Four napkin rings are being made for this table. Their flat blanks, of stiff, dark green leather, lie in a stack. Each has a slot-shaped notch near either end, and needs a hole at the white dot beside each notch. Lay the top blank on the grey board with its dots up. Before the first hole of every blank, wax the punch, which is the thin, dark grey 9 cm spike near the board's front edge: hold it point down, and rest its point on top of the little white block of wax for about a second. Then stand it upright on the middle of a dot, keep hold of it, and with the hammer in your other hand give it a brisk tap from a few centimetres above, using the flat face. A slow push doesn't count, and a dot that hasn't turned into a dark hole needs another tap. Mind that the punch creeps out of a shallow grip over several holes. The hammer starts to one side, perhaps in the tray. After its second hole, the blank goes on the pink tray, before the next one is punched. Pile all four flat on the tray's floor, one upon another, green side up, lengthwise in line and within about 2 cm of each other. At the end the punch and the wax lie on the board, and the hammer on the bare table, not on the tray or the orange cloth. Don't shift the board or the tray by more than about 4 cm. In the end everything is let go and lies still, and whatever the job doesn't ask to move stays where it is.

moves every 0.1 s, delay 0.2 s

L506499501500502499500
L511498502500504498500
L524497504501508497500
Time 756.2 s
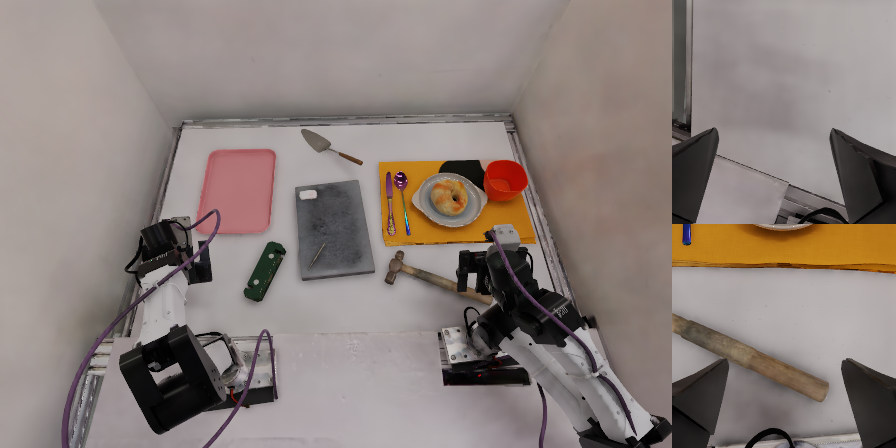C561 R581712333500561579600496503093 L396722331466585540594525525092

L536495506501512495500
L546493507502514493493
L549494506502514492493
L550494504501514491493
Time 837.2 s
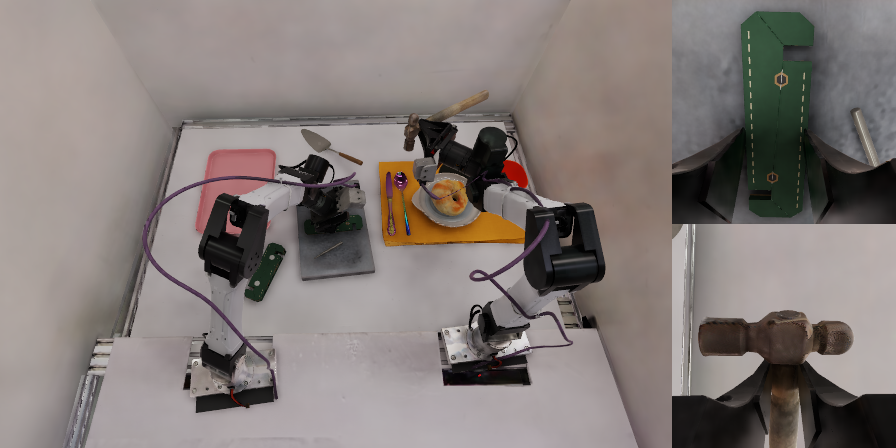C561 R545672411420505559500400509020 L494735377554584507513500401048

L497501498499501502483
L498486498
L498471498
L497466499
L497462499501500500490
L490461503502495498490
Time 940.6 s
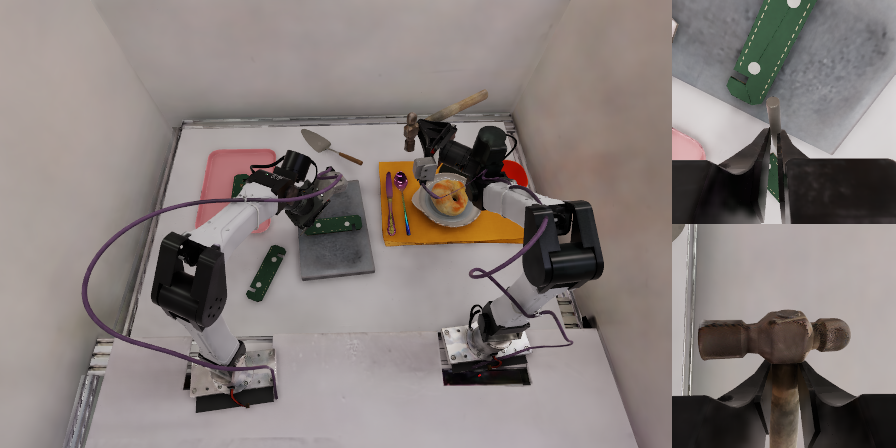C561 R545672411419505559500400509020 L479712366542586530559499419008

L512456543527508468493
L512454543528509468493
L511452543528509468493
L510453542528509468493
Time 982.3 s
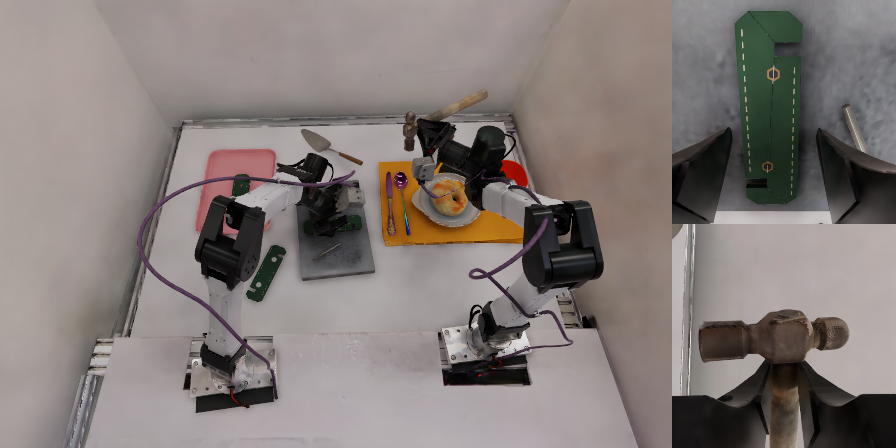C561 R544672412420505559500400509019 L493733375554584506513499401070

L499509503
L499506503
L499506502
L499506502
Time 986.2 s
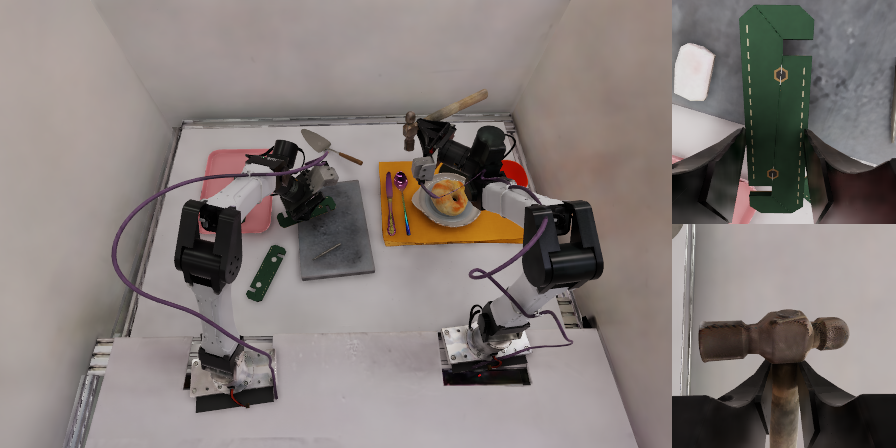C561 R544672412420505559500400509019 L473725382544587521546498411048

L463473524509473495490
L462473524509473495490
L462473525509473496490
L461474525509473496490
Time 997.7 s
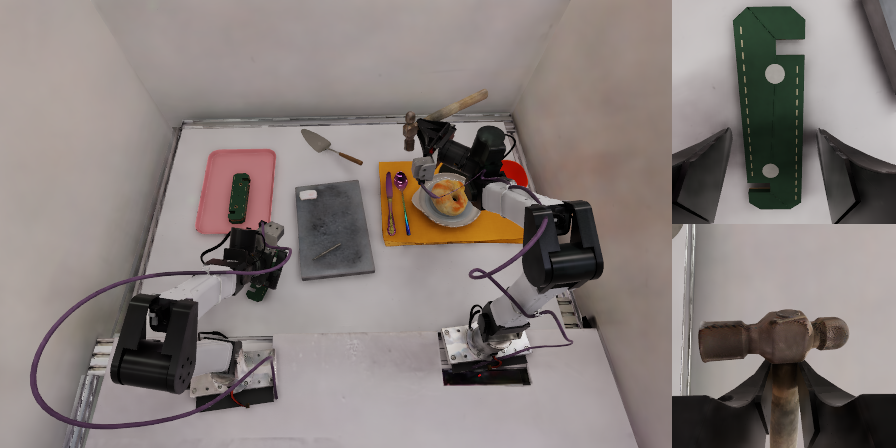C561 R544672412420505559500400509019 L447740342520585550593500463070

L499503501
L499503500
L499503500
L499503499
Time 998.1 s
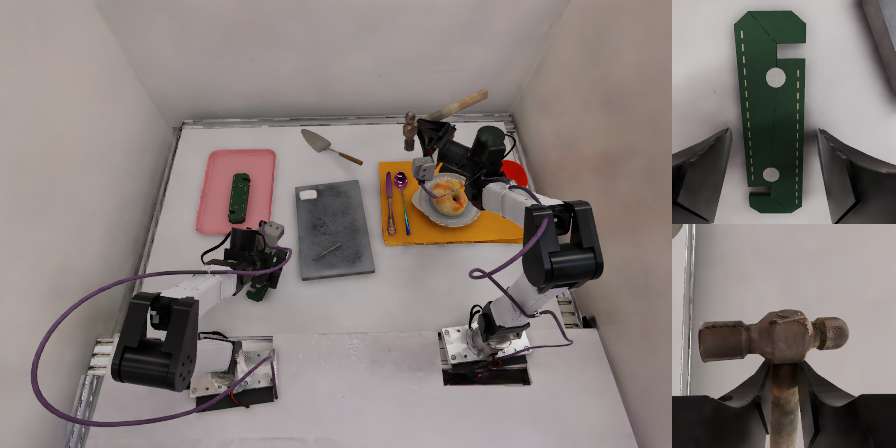C561 R544672412420505559500400509019 L447740343520584550593500463070

L499502499
hold
hold
hold
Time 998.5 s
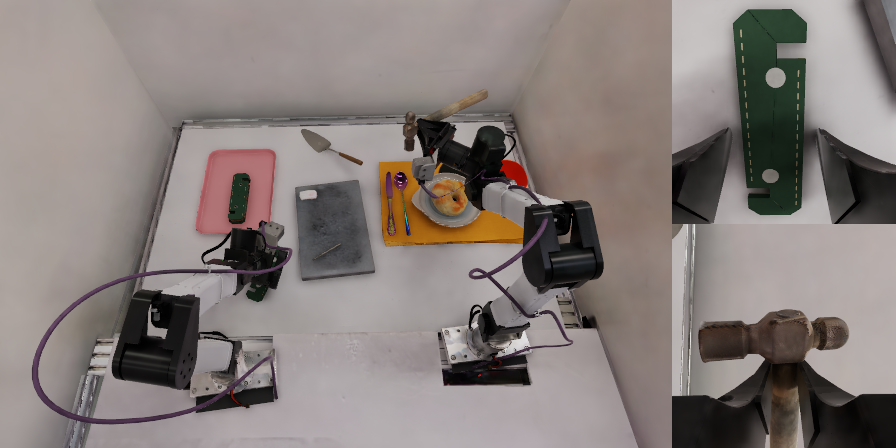C561 R544672412420505559500400509019 L447741343520584550593500464070

L499499500500499501492
L499498500500499500492
L499498500500500500462
L499498500500500500468
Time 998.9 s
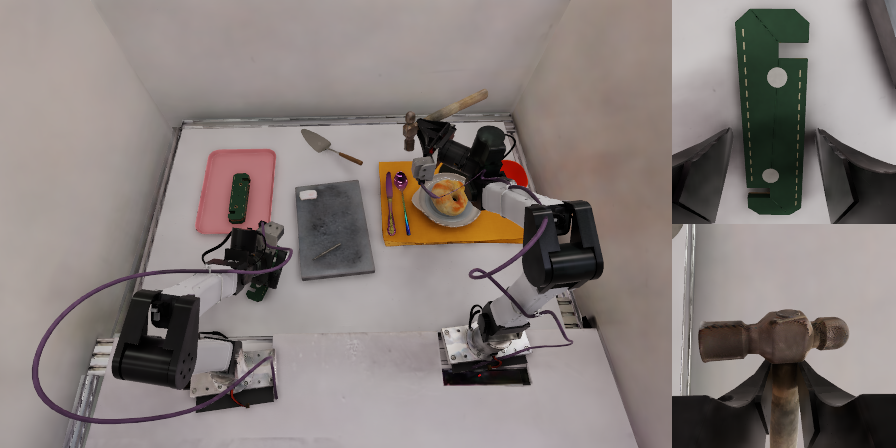C561 R544672412420505559500400509019 L447741343519585550594500465065

L499498500500500500477
L499498500500500500484
L499498500500500500484
L499498500500500500484
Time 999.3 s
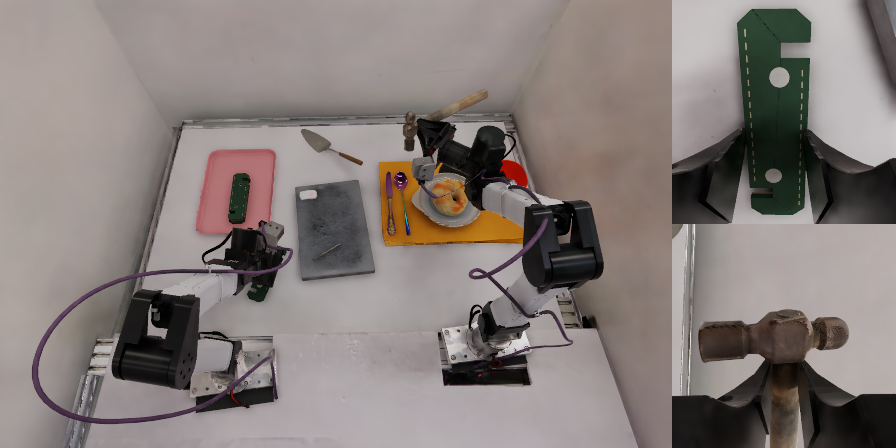C561 R544672412420505559500400509019 L447741343519584550594500465047

L500480500
L500463500
L500458501
L500461504
L501468500498501500490
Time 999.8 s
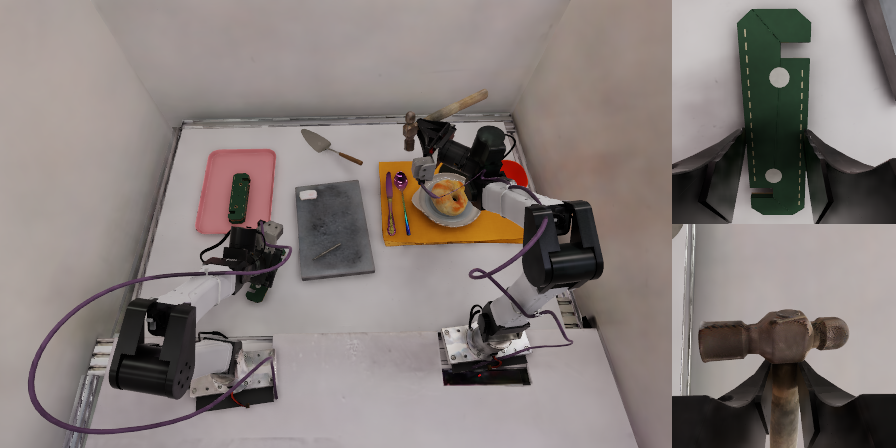C561 R544672412420505559500400509019 L447736342519585550594500465047

L502470497496502501490
L512471507499508500490
L522474516501514500490
L532485522502521500490
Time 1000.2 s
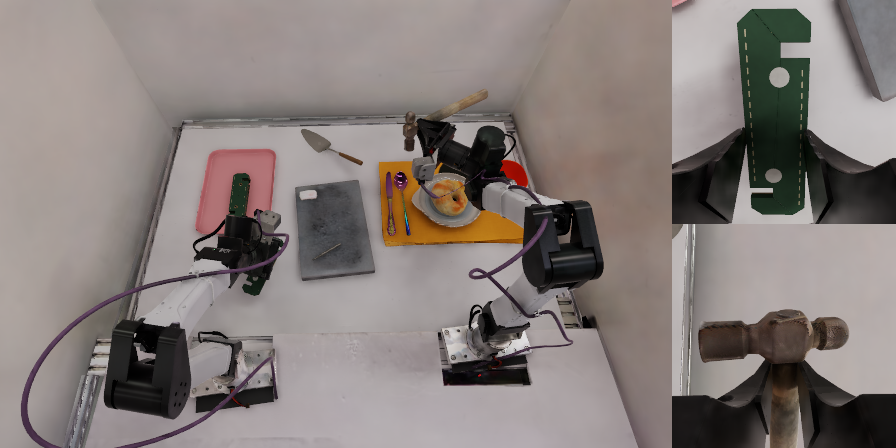C561 R544672412420505559500400509019 L447726343519585550594500465047

L538493525501526500490
L541496528502528499490
L543493531504529499490
L544490534506530498490
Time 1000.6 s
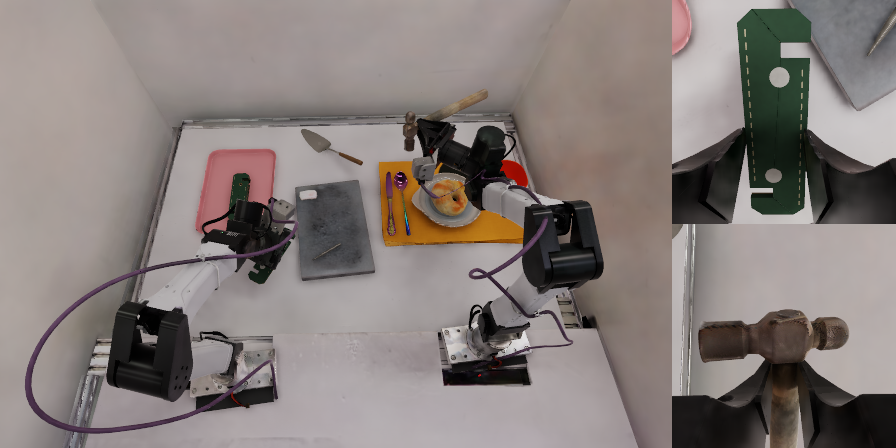C561 R544672412420505559500400509019 L455723348525586545587501450047

L546489535506530497490
L545490535506530497490
L546491533505531497490
L545492530504531497490
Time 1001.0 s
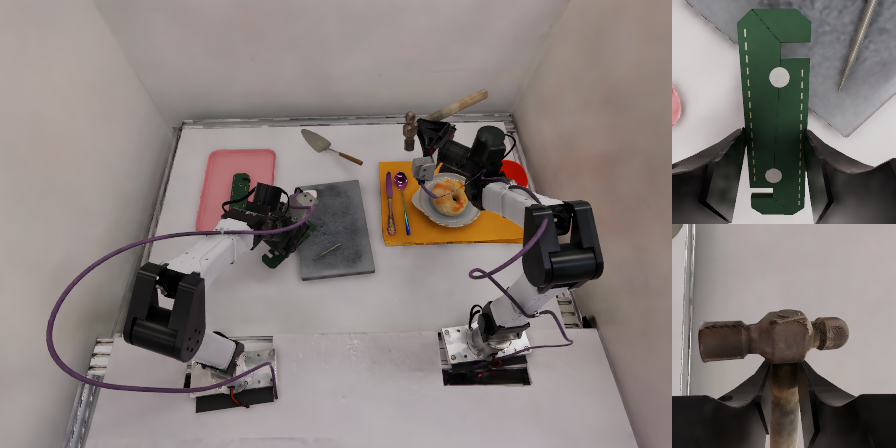C561 R544672412420505559500400509019 L466722358535585538572501430047

L545493527504531497490
L544496524503531497490
L541499521502529498490
L532499514501524498490
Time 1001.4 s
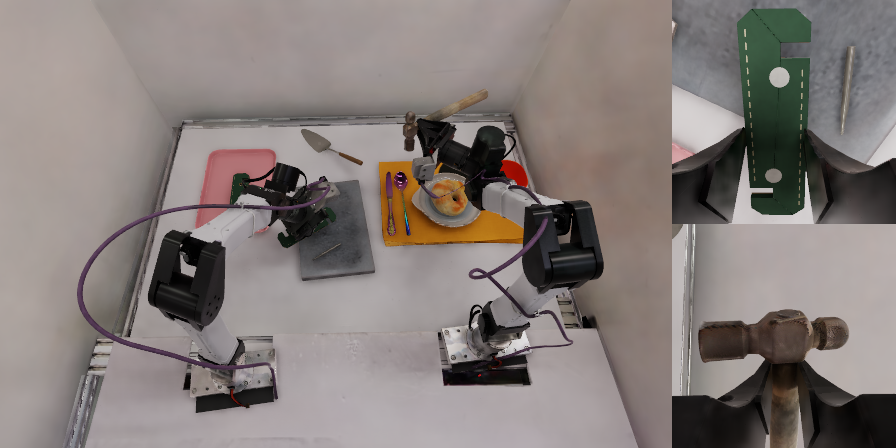C561 R544672412420505559500400509019 L477721369545584531552504414047

L527503509501521498490
L522505505500519497490
L522505506501517497490
L521505505500516497490
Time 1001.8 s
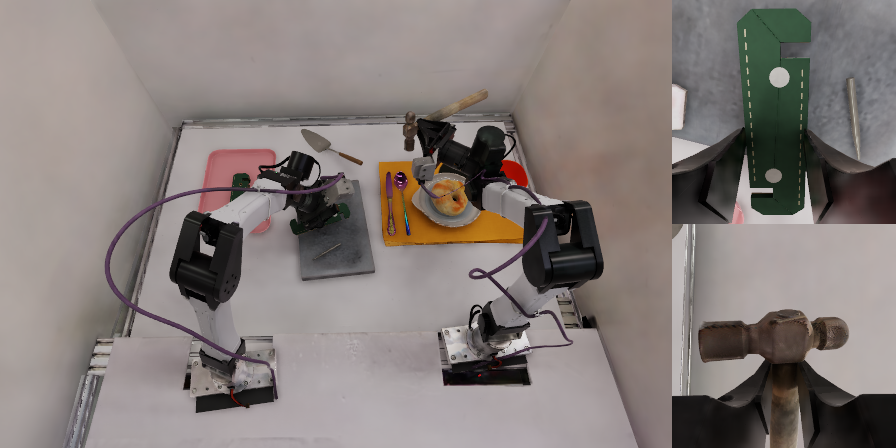C561 R544672412420505559500400509019 L485723375549584523534506406047

L519503503501514497490
L517500502500511496490
L515500502500510496490
L515500502500510496490
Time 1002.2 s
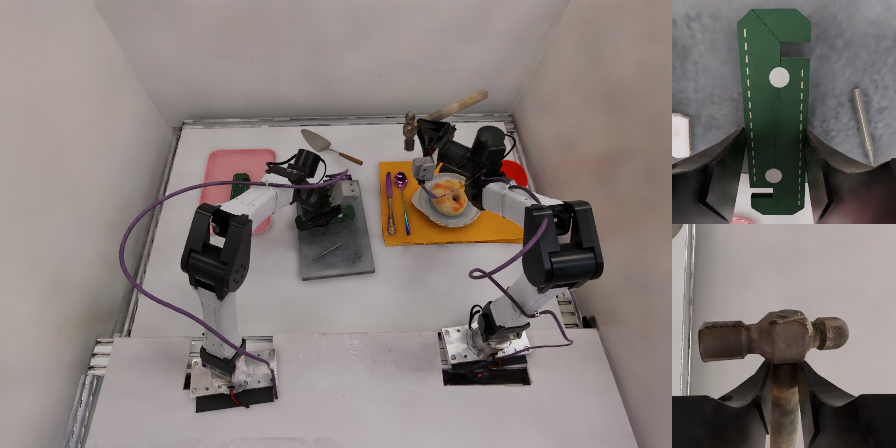C561 R544672412420505559500400509019 L488725377551584518523506403047

L516501503500510497490
L516502502500510497490
L515500501500508497490
L513499499500507496490
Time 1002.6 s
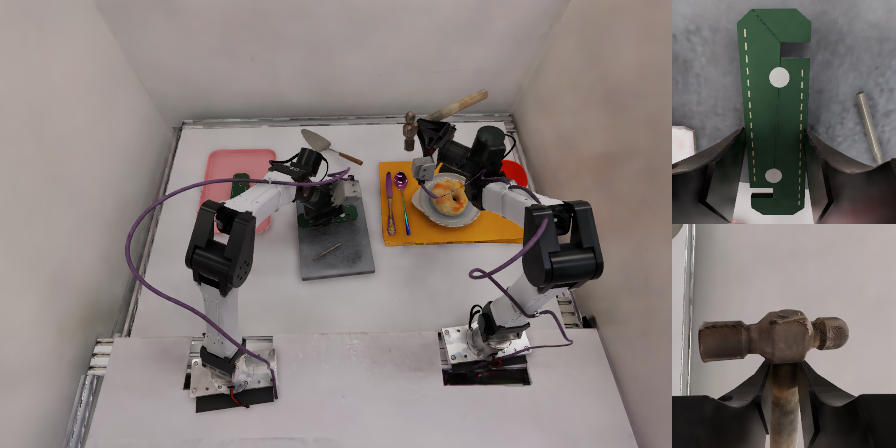C561 R544672412420505559500400509019 L490727378552584515518506402047

L511497498499506496490
L510496498499505496490
L510497499499505496490
L510497499499504496490
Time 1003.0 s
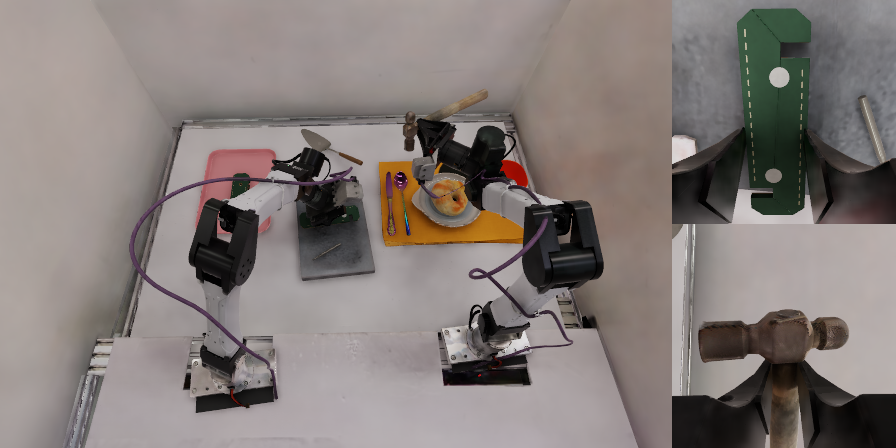C561 R544672412420505559500400509019 L491727379552584514515507401047

L509497499500504497490
L506498498500503498490
L503499498
hold
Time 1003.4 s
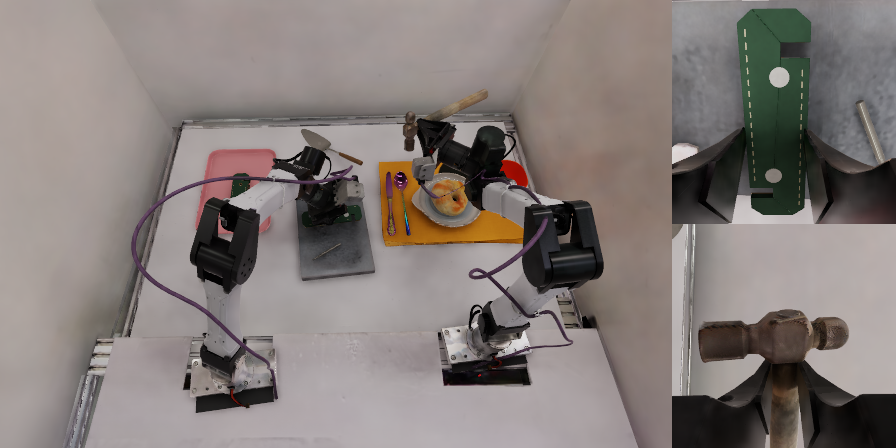C561 R544672412420505559500400509019 L493727379555583512513506401047

hold
hold
hold
L499509499498499501490
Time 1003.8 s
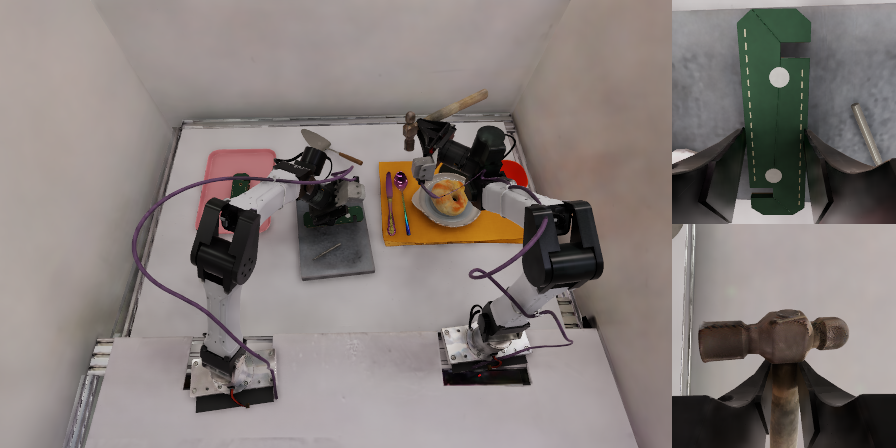C561 R544672412420505559500400509019 L494727378556582511511506401047

L498518498496499502490
L497524496494499503490
L497526496494499503490
L497520497495499502490
L498514498496499502490
L498508499
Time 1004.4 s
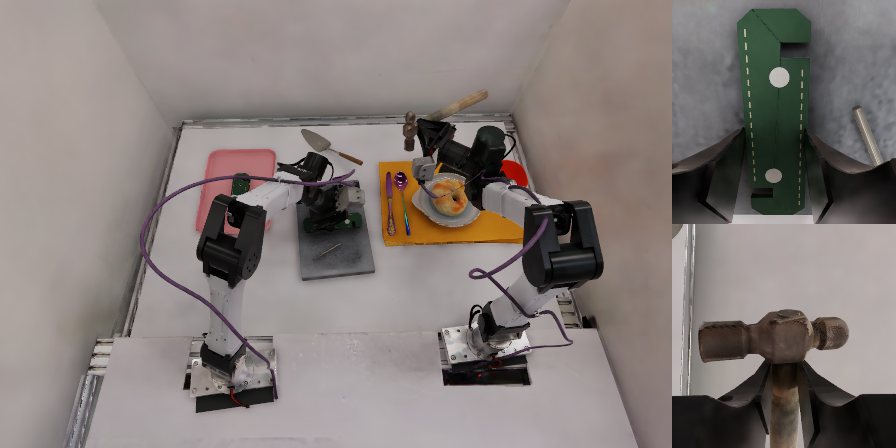C561 R544672412420505559500400509019 L493734377554584506511500401047

L498505500
L498505499499499501520
L498505499499499501520
L498505499499499501518
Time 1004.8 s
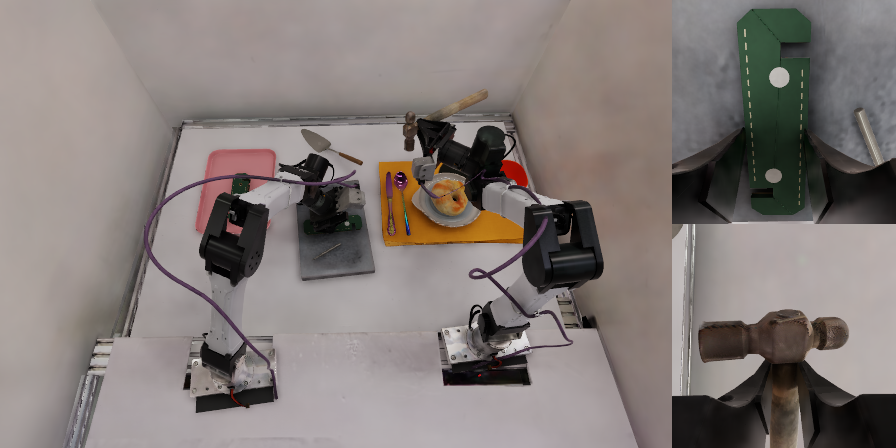C561 R544672412420505559500400509019 L493735376553585505511499401048

L498505500
L498505500
L498505500
L498505500
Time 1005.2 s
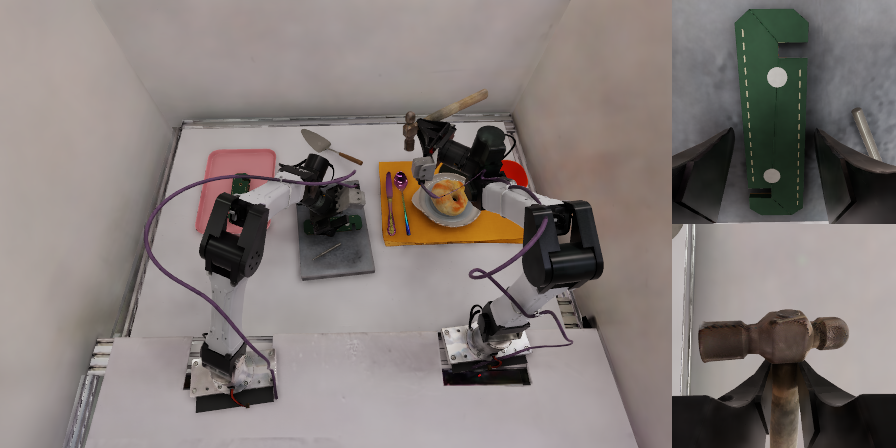C561 R544672412420505559500400509019 L493735376553584504511498401066

L498484500
L498464500
L498460500
L497460499
L495466490498496505495
L493467483497494509495
L493468479497490514491
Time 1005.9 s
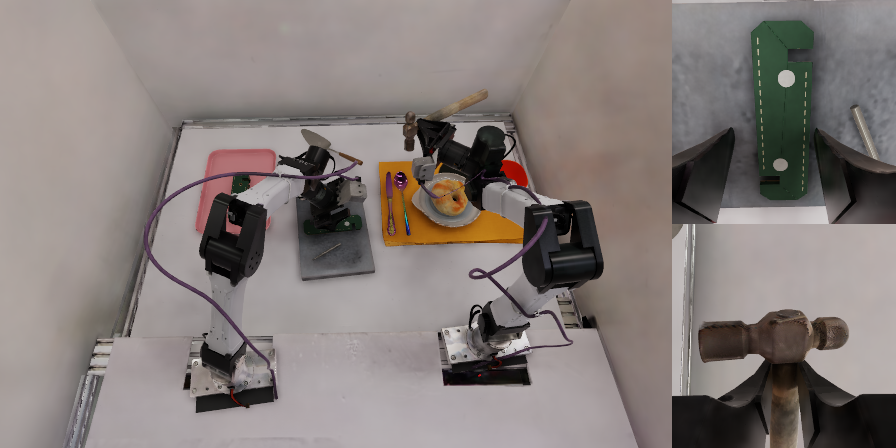C561 R544672412420505559500400509019 L494730377553585504511498401066

L493469475497487518495
L491472473496485521492
L488475473496483523495
L485481474495482524492
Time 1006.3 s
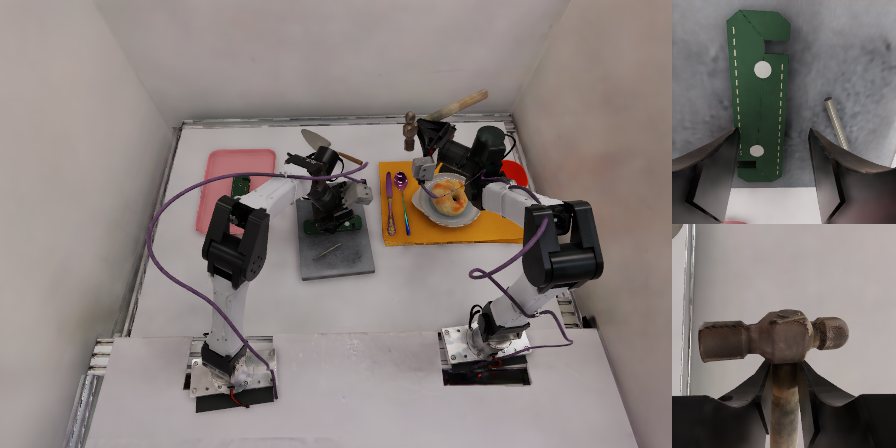C561 R544672412420505559500400509019 L494727372542591502518494402057

L483488474495481525495
L482495475494481525492
L481502475493482524495
L482504479494485521500
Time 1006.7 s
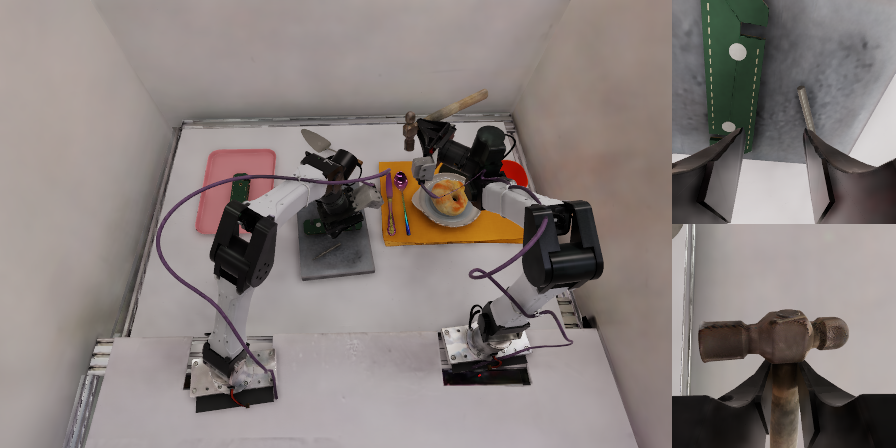C561 R544672412420505559500400509019 L493724365524597503532495405048

L483502481495487518500
L486497485497489516500
L488495487497490514500
L489496487497492513500
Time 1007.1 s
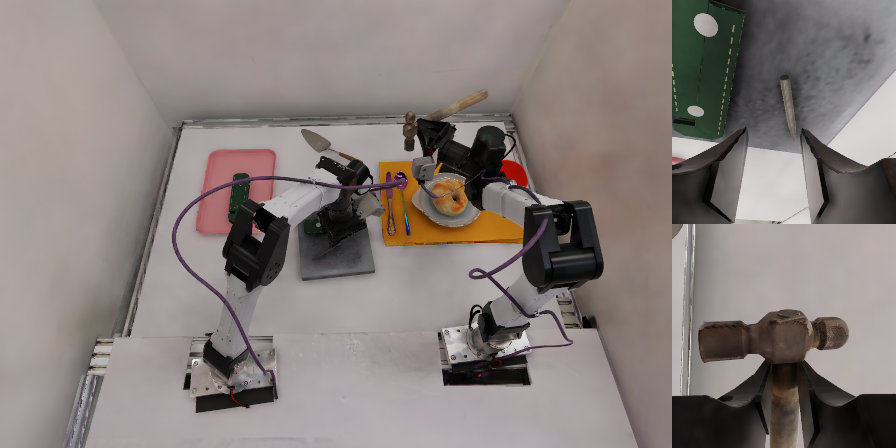C561 R544672412420505559500400509019 L491727360507600498544495410044

L489495488497493512500
L488495488497493512500
L489494488498493512500
L490494489498495510500
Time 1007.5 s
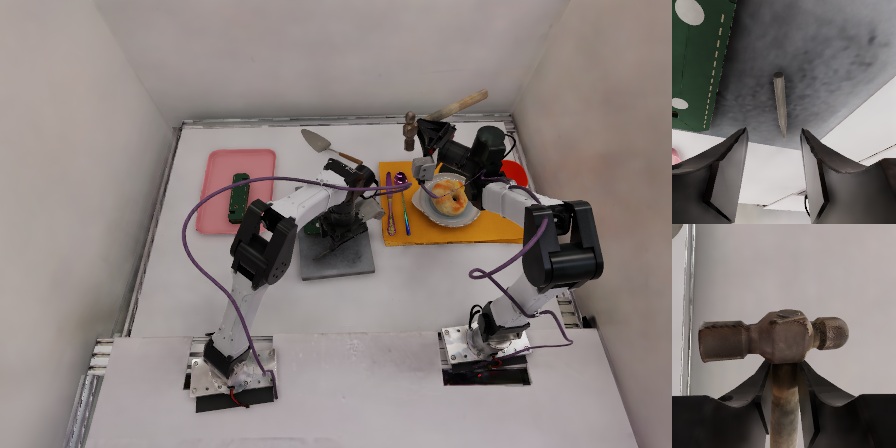C561 R544672412420505559500400509019 L490729357498600496551497414044

L490492491499497508500
L491491493499498506500
L492490496500499505500
L492490496500499504500
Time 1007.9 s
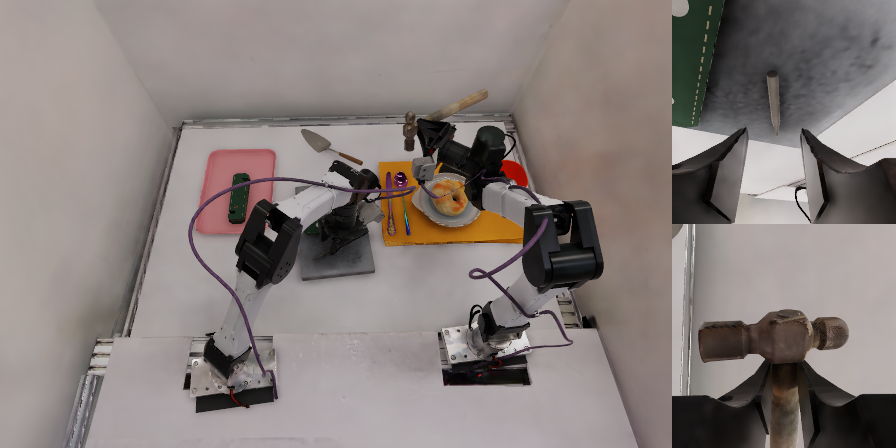C561 R544672412420505559500400509019 L489730355493600494554499416044

L492490496500499504500
L494491496500499504500
L496492497
L498493499
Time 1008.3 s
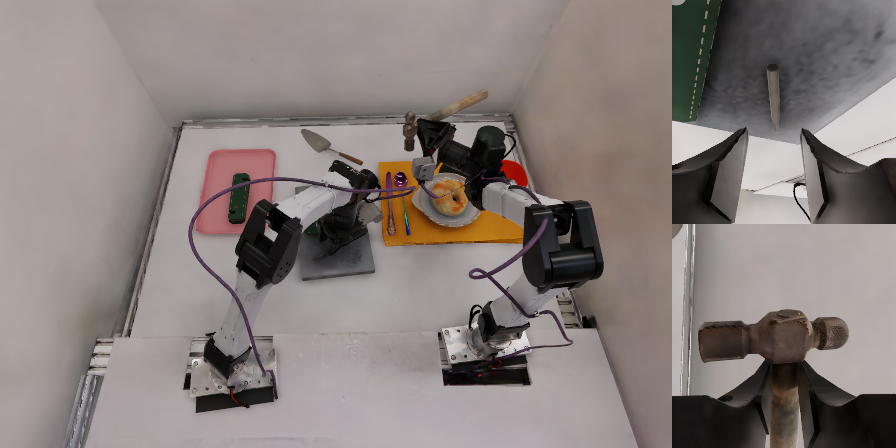C561 R544672412420505559500400509019 L488729355491599493555499417044

L499496500
L500497501
L501497501
L501497501
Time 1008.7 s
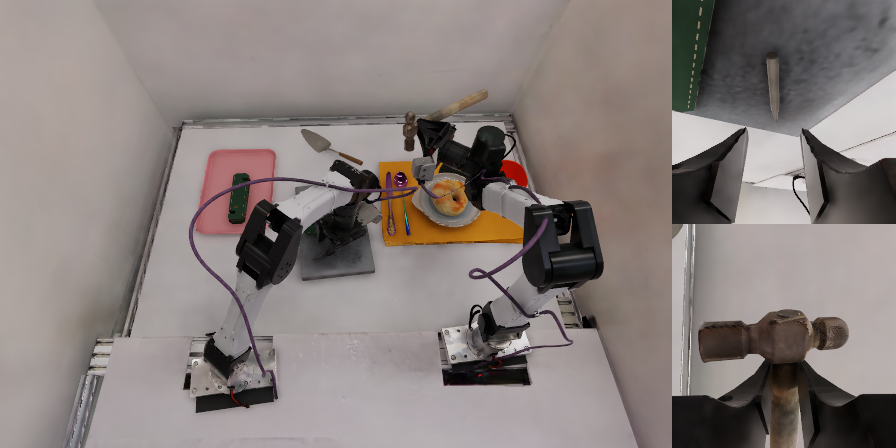C561 R544672412420505559500400509019 L487728354488599492555500417044

L501497501
L501497501
L501498501
L501498501
L501498501
L501498501
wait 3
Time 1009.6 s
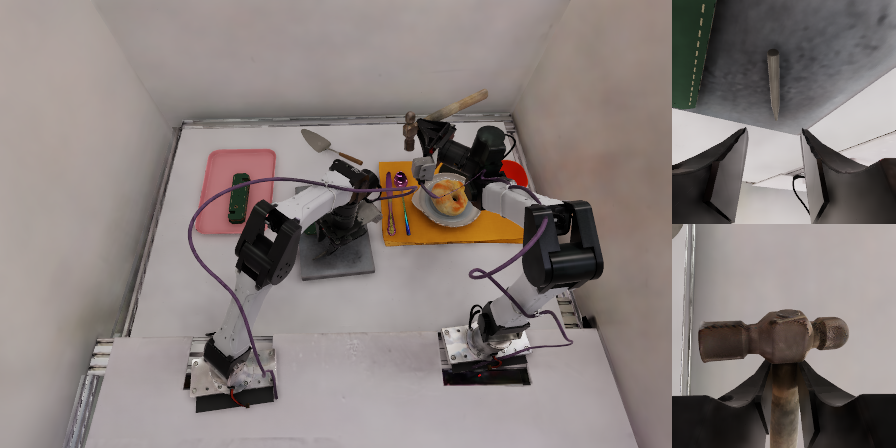C561 R544672412420505559500400509019 L487727354488599493555501417044

hold
L501509502500500500484
L502515503500499500484
L501516502500499500489
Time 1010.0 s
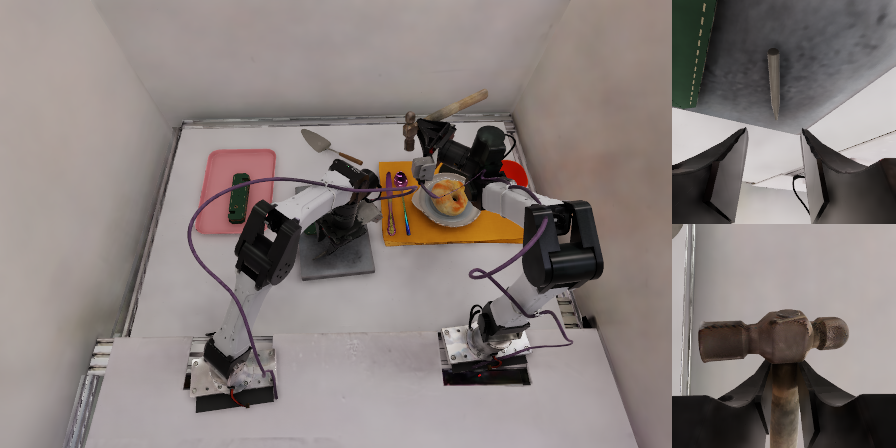C561 R544672412420505559500400509019 L488727354489599493555501417040

L500520500
L498523498
L497524498497499502500
L497524498497500502500
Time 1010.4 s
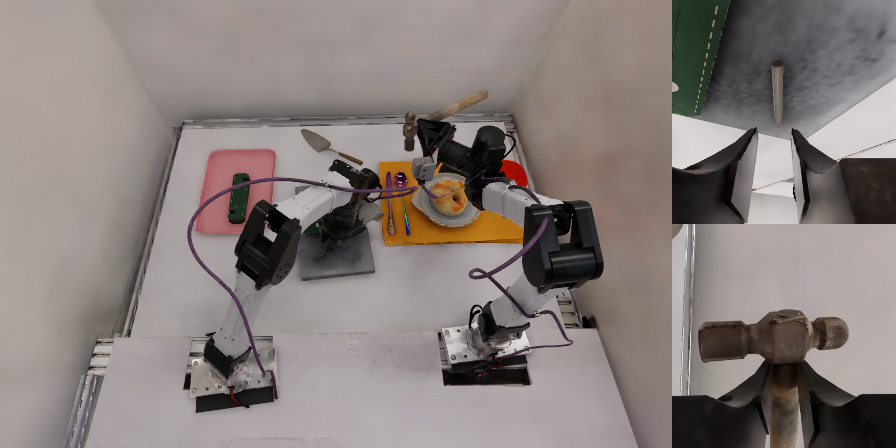C561 R544672412420505559500400509019 L489729355490599495556502417028

L497523497497500502500
L496525496496500503500
L495525496496500503500
L496525496496500503500
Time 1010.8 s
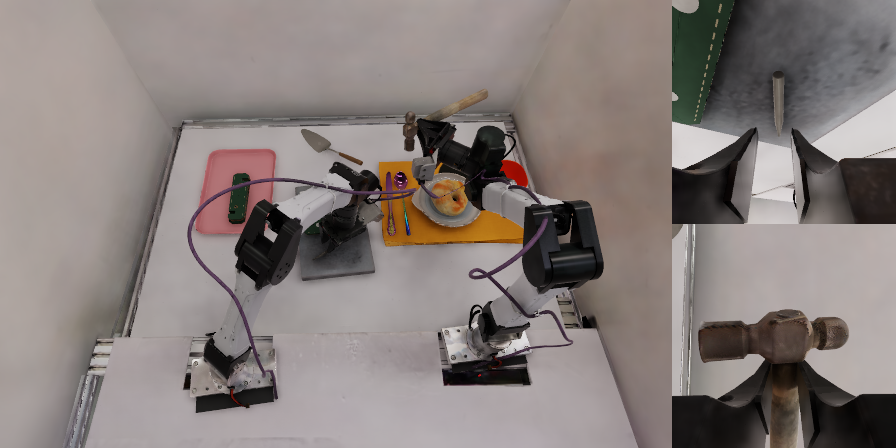C561 R544672412420505559500400509019 L489730356491600497556502417028

L495526495496500503500
L494525495495500503500
L494523494495500503500
L495521495495500503500
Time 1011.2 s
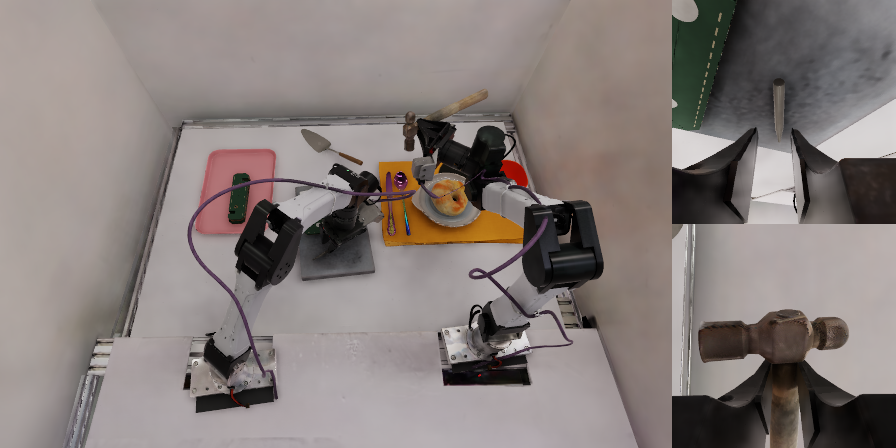C561 R544672412420505559500400509019 L489732356492600497556502417028

L494521494495500504500
L494520494495500504500
L494520494495500504500
L494518495495500503500
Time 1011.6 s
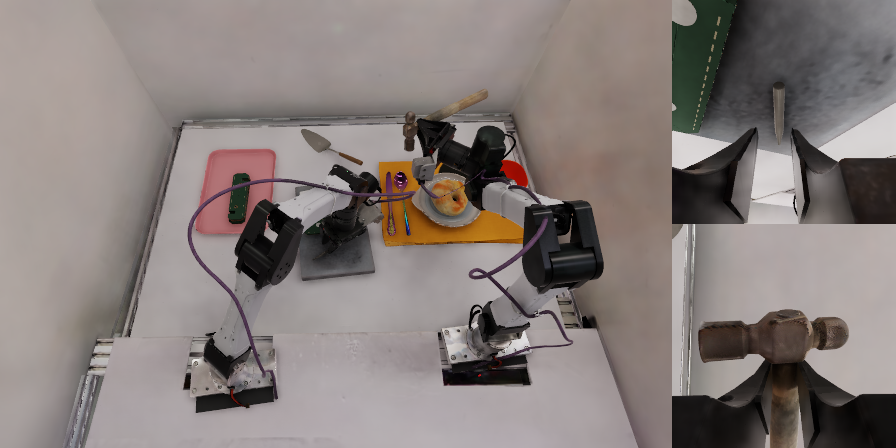C561 R544672412420505559500400509019 L489733356492600497556502417028

L496511496497500502500
L498503499
L498503499
L498503499
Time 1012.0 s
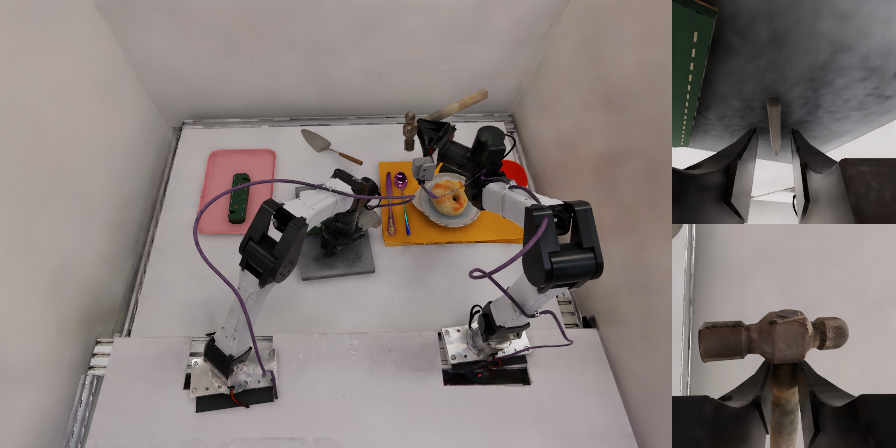C561 R544672412420505559500400509019 L488737355489599494556501417028

L498503499
L498503499
L498503499
L498503499
L498503499
L498503499
L498503499
L498502499499499500492
L498501499499499500492
L498501500499499500474
L497501501500500501479
L497501503501500502487
L497501503501500502494
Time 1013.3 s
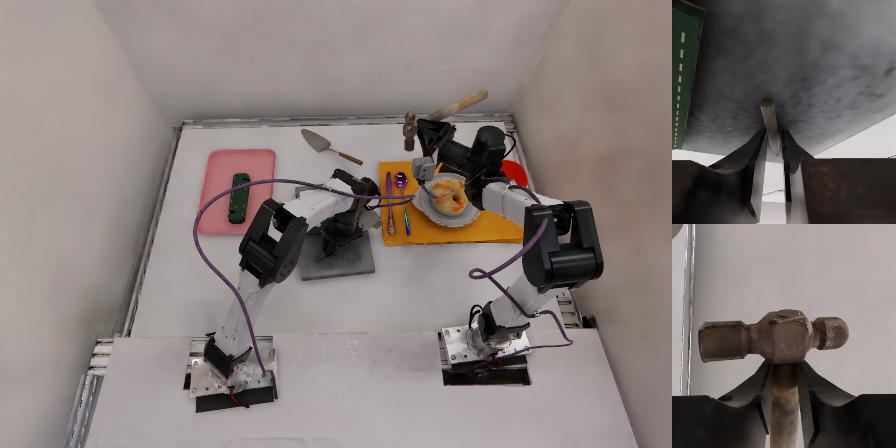C561 R544672412420505559500400509019 L489737354491599492556498417011

L496501503501500502493
L497501503501500502494
L497486503
L497471503
L497466503
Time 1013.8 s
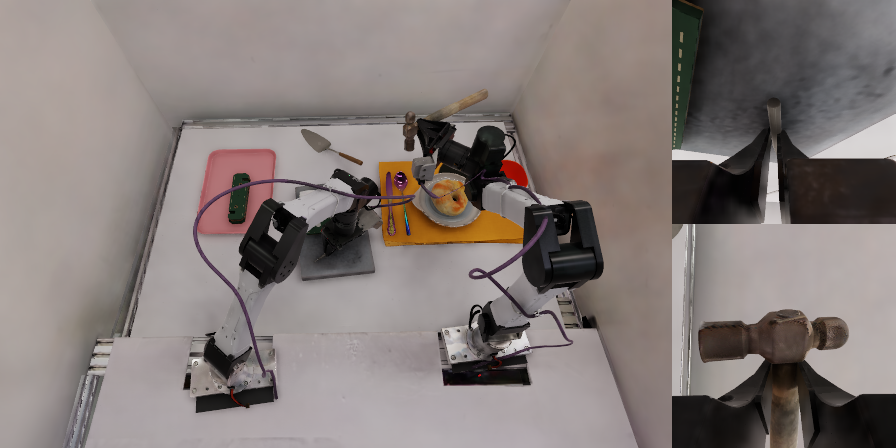C561 R544672412420505559500400509019 L489737354491599492556499417008

L500463501501500499493
L499461500502500494493
L499456500505501489493
L500448505510501482493
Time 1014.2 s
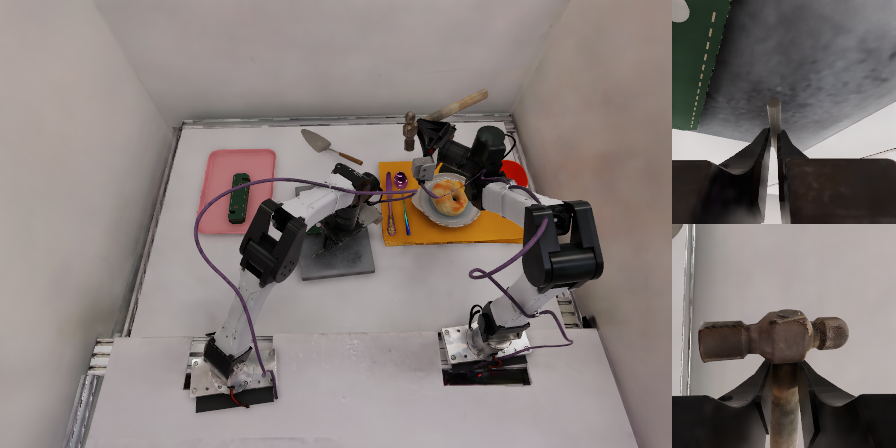C561 R544672412420505559500400509019 L488732356488599494556502417008

L501443509514502476493
L505444513517502472493
L509449515517503470494
L511454516517504470493
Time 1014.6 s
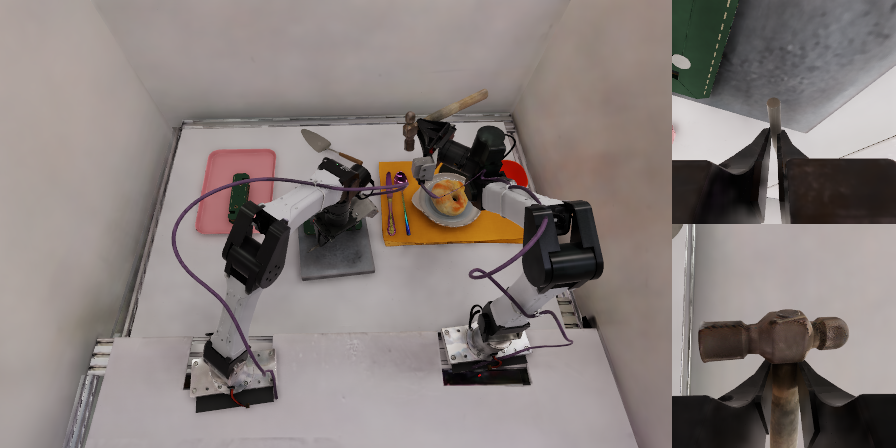C561 R544672412420505559500400509019 L485723356496600501557503418008

L513456516518505469493
L513459521519505469494
L512460524520505468493
L512465531521506467494
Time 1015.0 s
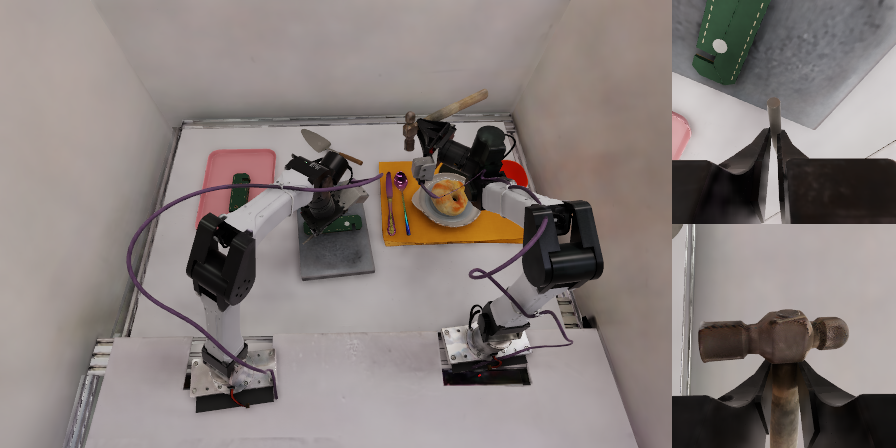C561 R544672412420505559500400509019 L483714359516598514558502418008

L511469535521506467493
L511470538523507467493
L512467540524508467493
L513464540526509467494
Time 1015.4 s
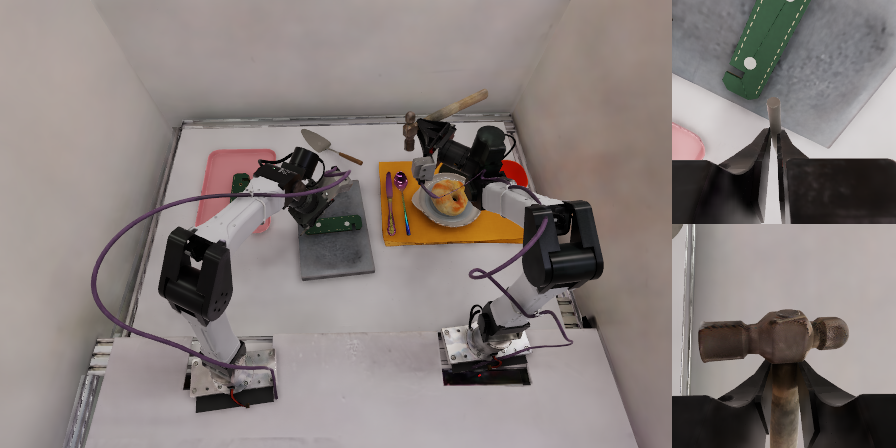C561 R544672412420505559500400509019 L480712366537589527559500419008

L514459542527509467493
L513457541528509467493
L513454541529509467493
L512453539530509468493
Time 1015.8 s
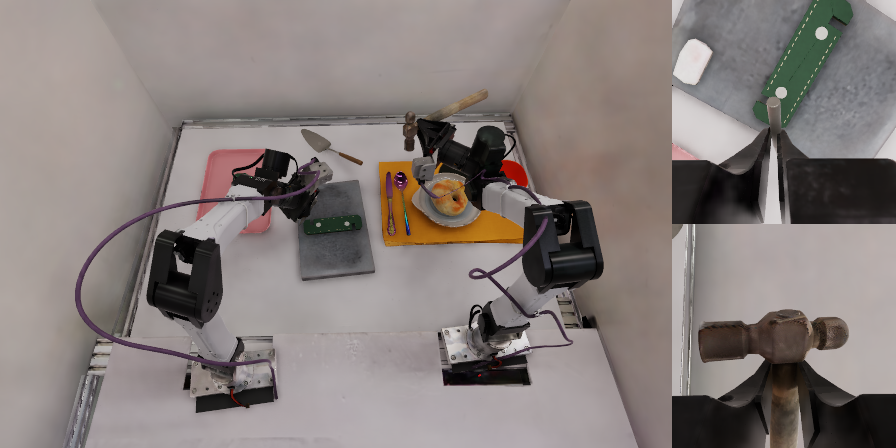C561 R544672412420505559500400509019 L477713377557572540560497420008

L511452539530509468494
L510453538529509468493
L508457537527509469493
L506464534525509472493
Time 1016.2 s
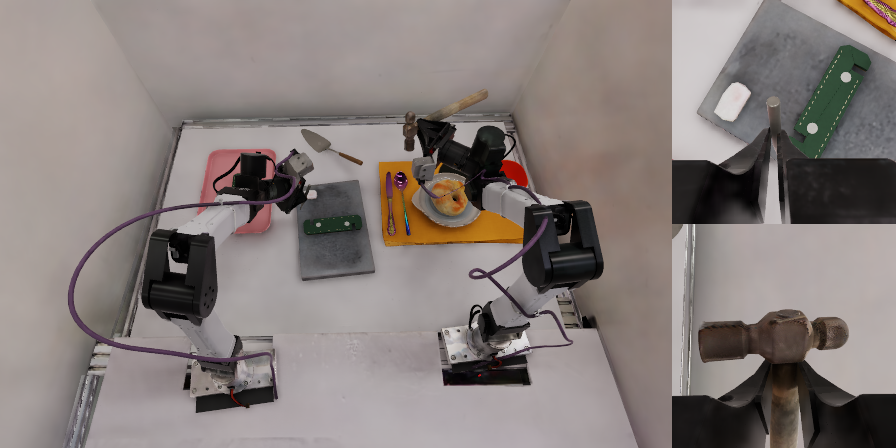C561 R544672412420505559500400509019 L476710386570551551559499420008

L506466530525509474494
L506474525522509481493
L506480519518509486494
L506481513515509491494
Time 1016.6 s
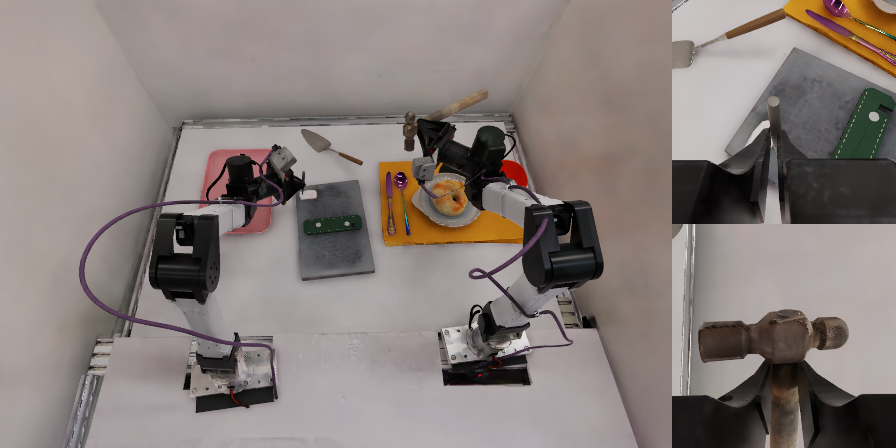C561 R544672412420505559500400509019 L474710398578526557560497420008

L506481508513508494493
L506480507513507496494
L506479506513507496494
L505481505512506497494
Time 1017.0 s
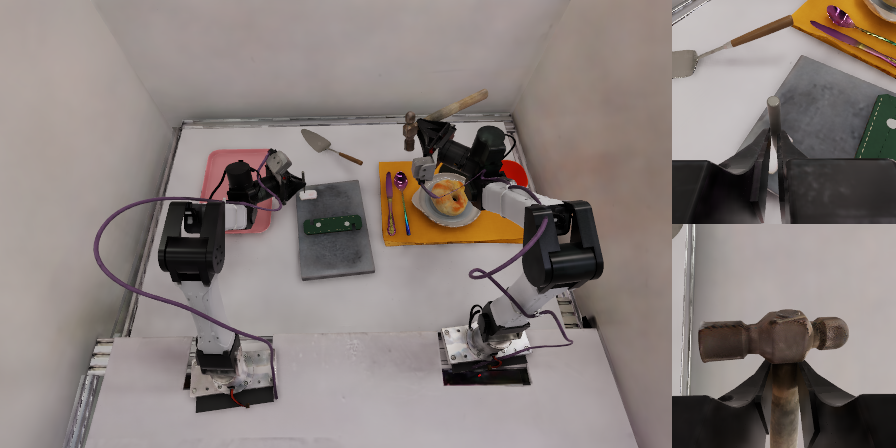C561 R544672412420505559500400509019 L474715401580518557558496419008

L505482504510506497493
L504479504510506497494
L504480503509506497493
L504482502509506498494
